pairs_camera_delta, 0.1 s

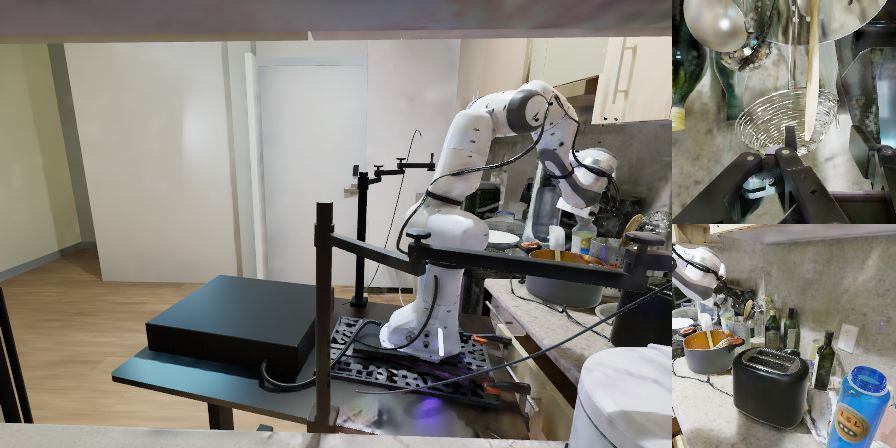R 972 -43 1203, 82 51 26, -11 -32 94, 43. Camera 687, 0 -97 -23

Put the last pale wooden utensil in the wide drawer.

position x=+3 y=+1 z=+0 grip=+1
